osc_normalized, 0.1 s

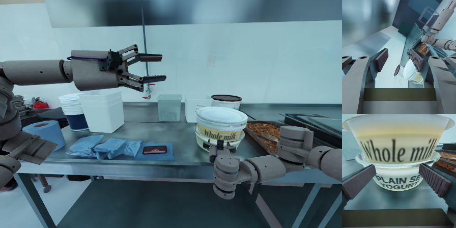R 597 -253 98, 94 -32 -13, -32 -95 1, 81. L 378 32 466, 30 -95 4, -43 -18 -88, 50. Base. Head 0 19. Camera 44 1 452, 94 1 -33, 0 -100 -1

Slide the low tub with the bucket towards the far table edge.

[0.006, -0.003, 0.004, 0.000, 0.000, 0.000, -1.00, 0.000, 0.000, 0.000, 0.000, 0.000, 0.000, -0.23, 0.020, -0.004, -0.002, 0.000, 0.000]
